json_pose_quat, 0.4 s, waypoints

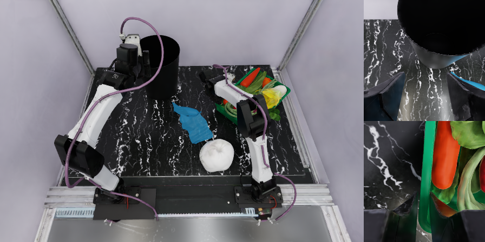R 478 -179 54, 48 -45 -75, -65 -76 4, 15. L 449 197 323, 90 1 -43, 1 -100 0, 64. Camera -183 8 936, 52 1 -86, 0 -100 -2
{"right": {"position": [0.478, -0.179, 0.054], "rotation": [0.141, 0.880, -0.318, 0.322], "gripper": 0.015}, "left": {"position": [0.449, 0.197, 0.323], "rotation": [0.002, -0.845, -0.003, -0.535], "gripper": 0.064}}

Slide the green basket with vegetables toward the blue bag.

{"right": {"position": [0.476, -0.144, 0.053], "rotation": [0.129, 0.873, -0.334, 0.332], "gripper": 0.000}, "left": {"position": [0.407, 0.168, 0.302], "rotation": [-0.024, -0.865, 0.102, -0.490]}}
